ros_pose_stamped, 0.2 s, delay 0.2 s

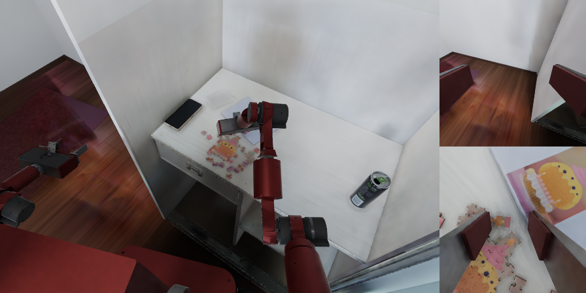R 682 -152 27, 45 21 -87, 42 -91 0, 44. L 462 410 44, 92 -3 -40, -2 -100 1, 92. Camera 54 -236 802, 57 13 -81, 23 -97 0
right_pose: {position: {x: 0.6819, y: -0.1519, z: 0.0265}, orientation: {x: -0.944, y: -0.209, z: -0.250, w: 0.055}}
right_gripper: {position: 0.0443}
left_pose: {position: {x: 0.4619, y: 0.4100, z: 0.0441}, orientation: {x: 0.836, y: -0.006, z: 0.549, w: 0.011}}
left_gripper: {position: 0.0917}

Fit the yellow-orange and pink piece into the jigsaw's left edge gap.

right_pose: {position: {x: 0.6839, y: -0.1462, z: 0.0275}, orientation: {x: -0.947, y: -0.191, z: -0.255, w: 0.050}}
right_gripper: {position: 0.0338}
left_pose: {position: {x: 0.4622, y: 0.4123, z: 0.0450}, orientation: {x: 0.836, y: -0.007, z: 0.549, w: 0.011}}
left_gripper: {position: 0.0916}
